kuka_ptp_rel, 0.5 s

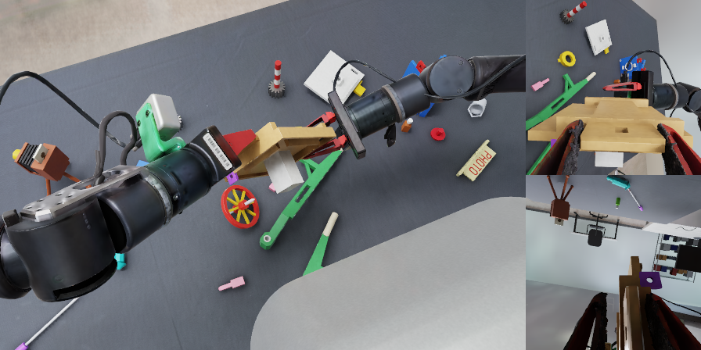R joints 28 124 -61 45 -25 107, 404 -97 263, 6 94 -32, -99 1 -16, 24. L joints -55 137 -39 33 48 -121, 382 23 373, 42 -72 -55, -13 -65 75, 50. Camera 169 79 783, 37 -16 -91, -40 -92 0

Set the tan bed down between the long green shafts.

R: PTP_REL {A1 -0.10, A2 0.18, A3 0.26, A4 -1.19, A5 0.46, A6 1.19}
R: GRIP(0.0)
L: PTP_REL {A1 0.04, A2 0.04, A3 -0.11, A4 0.07, A5 0.07, A6 -0.04}
L: GRIP(9.2)
